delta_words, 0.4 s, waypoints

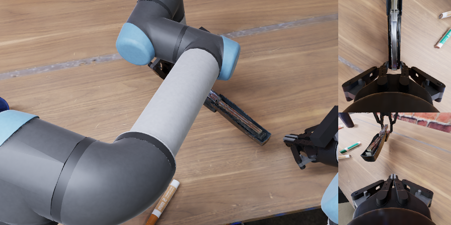R 273 1081 465, -52 73 45, 66 0 76, 1. L 18 1074 639, 12 99 -12, -72 0 -70, 36. Camera 1138, 0 90 44, 100 0 0

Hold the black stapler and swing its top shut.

R left 17 down 13 away 17 tipaway 1 ccw 3 tipleft 1 close 1 L right 23 down 2 away 10 ccw 6 close 36
